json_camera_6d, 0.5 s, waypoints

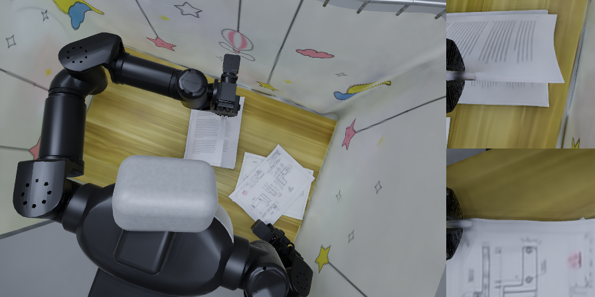R 167 324 1083, -14 -6 99, 69 -72 5, 9. L 8 -124 947, 0 7 100, 99 15 -1, 9. Camera 1125, 0 -7 -100
{"right": {"position": [0.167, 0.324, 1.083], "rotation": [-0.709, -0.692, -0.139, 0.692, -0.720, 0.055], "gripper": 0.009}, "left": {"position": [0.008, -0.124, 0.947], "rotation": [0.146, -0.987, 0.066, 0.989, 0.146, -0.010], "gripper": 0.009}}

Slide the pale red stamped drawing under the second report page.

{"right": {"position": [0.147, 0.249, 1.073], "rotation": [-0.809, -0.535, -0.242, 0.538, -0.841, 0.059], "gripper": 0.000}, "left": {"position": [0.008, -0.124, 0.947], "rotation": [0.145, -0.987, 0.067, 0.989, 0.145, -0.009], "gripper": 0.000}}
